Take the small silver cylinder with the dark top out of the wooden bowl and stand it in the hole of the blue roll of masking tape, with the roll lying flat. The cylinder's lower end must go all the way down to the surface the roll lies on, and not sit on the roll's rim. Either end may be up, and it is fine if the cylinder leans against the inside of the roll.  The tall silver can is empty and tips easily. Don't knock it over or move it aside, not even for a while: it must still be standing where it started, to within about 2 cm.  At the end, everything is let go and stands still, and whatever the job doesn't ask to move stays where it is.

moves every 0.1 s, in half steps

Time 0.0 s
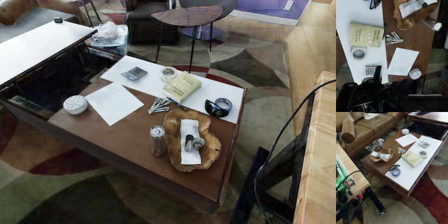C549 R564516405468594492456477413088e643418313

R490528483500498498500
R478554465
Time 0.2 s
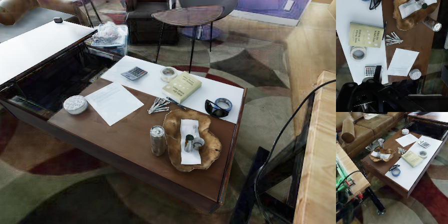C549 R564518404469595491456477413088e643418313

R462596441501494494500
R446624422501490494500
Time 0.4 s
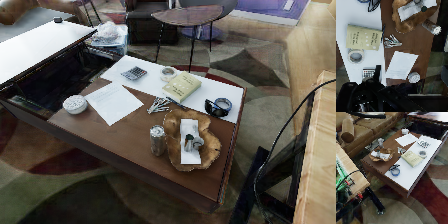C549 R561524400471595491457478412088e642418314

R437644409502488492500
R434654404502486490500
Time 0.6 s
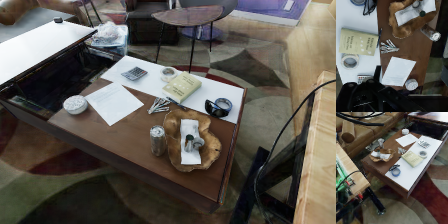C549 R557535393473596490459479411088e638418315

R435658407505484489500
R435658409505484489500
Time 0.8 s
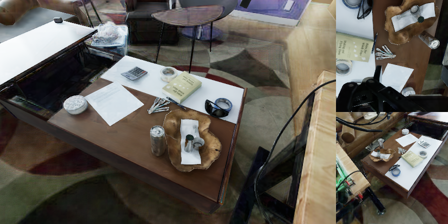C549 R552546385477597489462481409088e631419317

R436658411505482489500
R436658411505480487500
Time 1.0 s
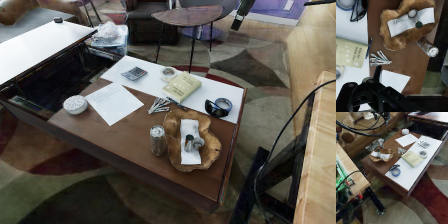C549 R548558378480597489466482408088e623420319

R437660414505480487500
R437662416505480487500
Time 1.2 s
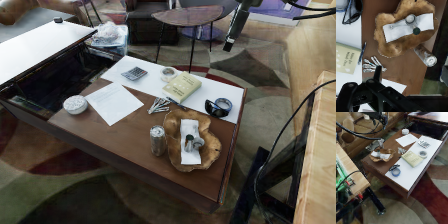C549 R544569370485598489470484406088e613423321

R436664420505480487500
R433666425505480487500
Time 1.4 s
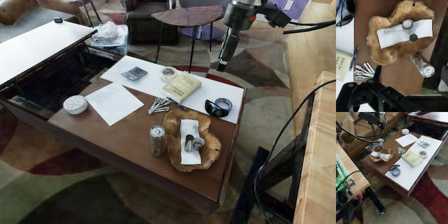C549 R540580362489599489474486404088e603428322

R431672431505482489500
R433676433505482489500
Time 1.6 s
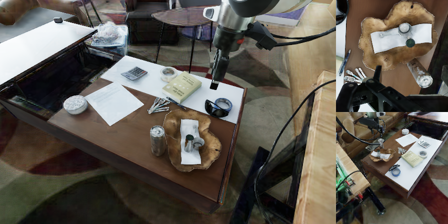C549 R536592356493599489478488403088e593435323

R435682438504484491500
R439688441504486493500
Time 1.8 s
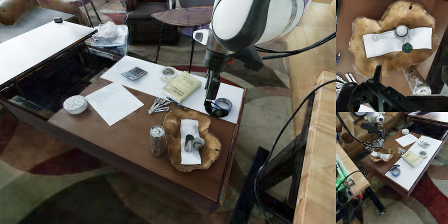C549 R533604350497599489482489402088e583443323

R444686453503492495500
R450682460502494499500
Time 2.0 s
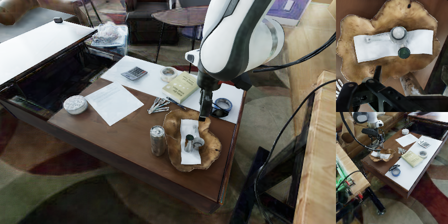C549 R531617345499599490485490402088e575453324

R460656477
R468632490
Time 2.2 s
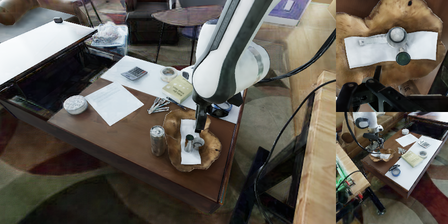C549 R529628343500600490486490401088e569463325

R473584501
R476546506
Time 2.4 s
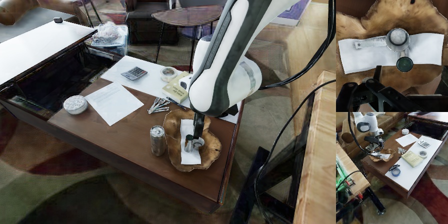C549 R529635342501600491486491401088e567469326

R479516509
R480502507
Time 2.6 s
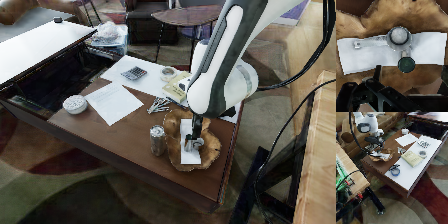C549 R528637343501600491486491401088e566471326

R484496506
R487498503
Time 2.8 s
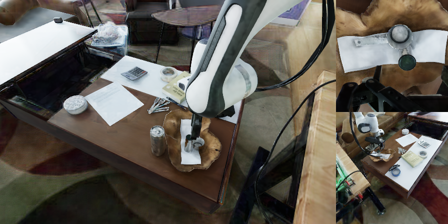C549 R527637343500600491486491401088e566471327

R491498502
R496500501
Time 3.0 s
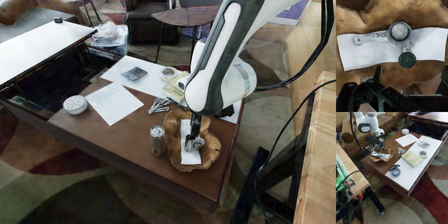C549 R526636343499600490486490401088e566471327

hold
hold
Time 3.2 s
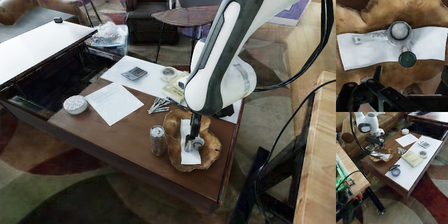C549 R526636343498600490486490402088e566471327

hold
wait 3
R499528498
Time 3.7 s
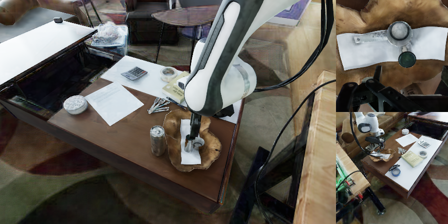C549 R526637343498600490486490402088e566471328

R496556493
R492582490
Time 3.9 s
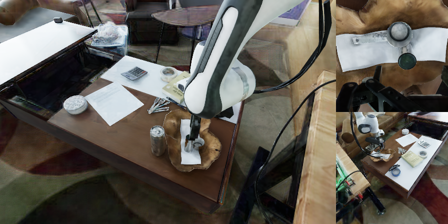C549 R526639342498600490486490401088e565474328

R490600489498500500500
R491596494
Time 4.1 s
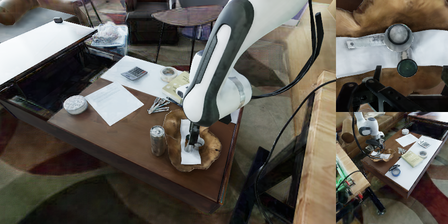C549 R526646341499599490486490402088e564479328

R490584498
R489554501
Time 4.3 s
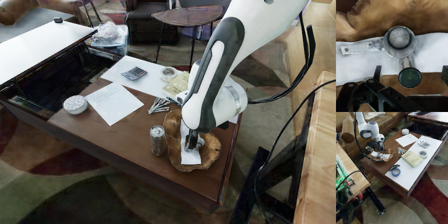C549 R526652340499599490485490402088e563485329

R489530503
R489510503
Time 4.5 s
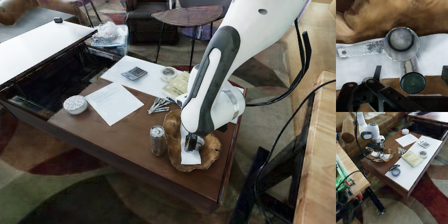C549 R526655340499599490485490402088e562488329

R489500503
R491498502500500500460
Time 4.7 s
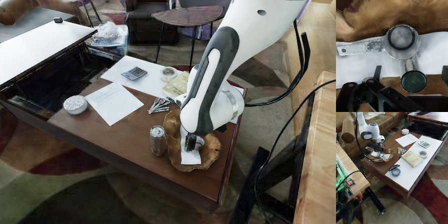C549 R525655341499599490485490402086e562488329

R496498501500500500460
R498500500500500500460
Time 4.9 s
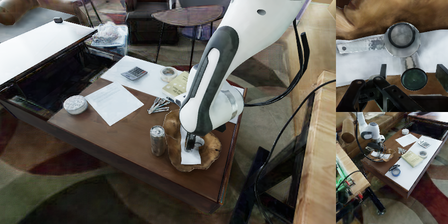C549 R525655341498599490485490402070e562488329

R500500500500500500460
R502500500500500500460
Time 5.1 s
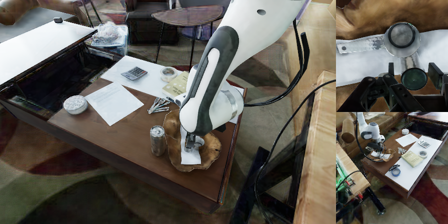C549 R525655341498599490485490402050e562488329

R502500500500500500460
R502500500500500500460
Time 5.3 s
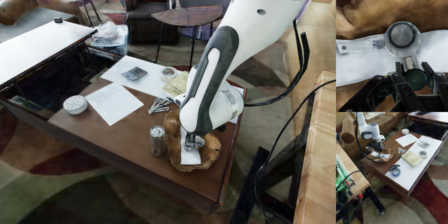C549 R525655341498599490485490402035e562488329

R502500500500500500464
R502500500500500500465
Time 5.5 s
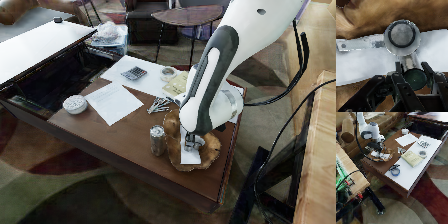C549 R525655341498599490486490402035e562488329

R502500500500500498465
hold
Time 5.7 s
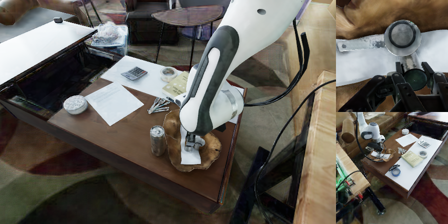C549 R525655341498599490486489402035e562488330

hold
hold
hold
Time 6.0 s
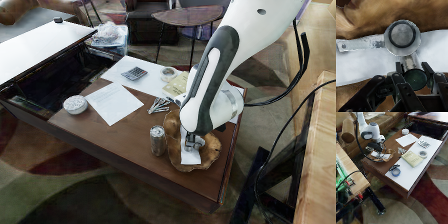C549 R525655341498599490486489402035e562488330

hold
hold
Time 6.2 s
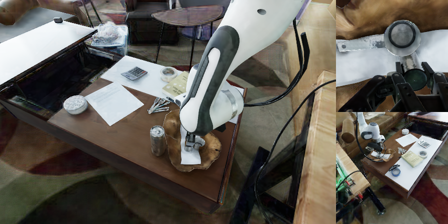C549 R525655341498599490485490402035e562488330

hold
hold
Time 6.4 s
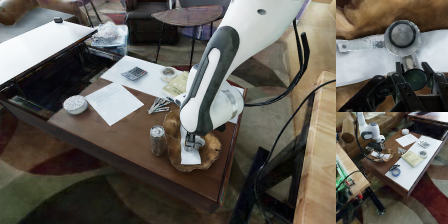C549 R525655341498599490485490402035e562488329

hold
hold
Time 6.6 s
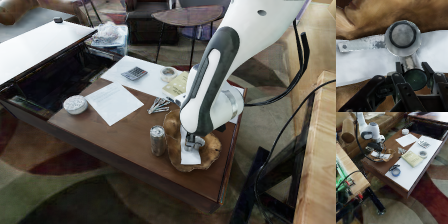C549 R525655341499600490486490402035e562488329

hold
hold
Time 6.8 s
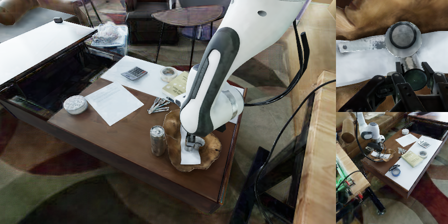C549 R525655341499600490486490402035e562488329

hold
hold
R498470500
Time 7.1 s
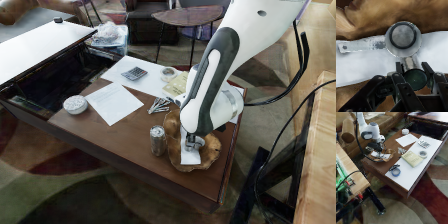C549 R525655341499600490486490402035e562488329

R496440499
R496390501
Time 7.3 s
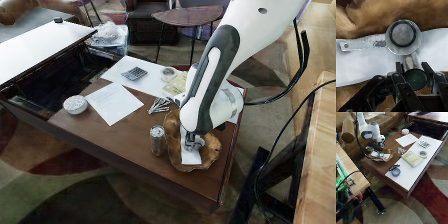C549 R524653341499600490486490402035e562486328

R496348499
R527334530
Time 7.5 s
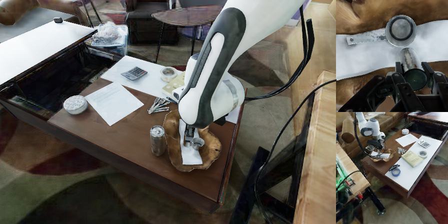C549 R522644343499600490486490401035e564479327

R559338559
R600380594
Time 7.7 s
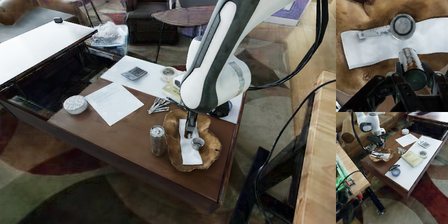C549 R523636345498600491485491402035e566472326

R626422619
R637458632
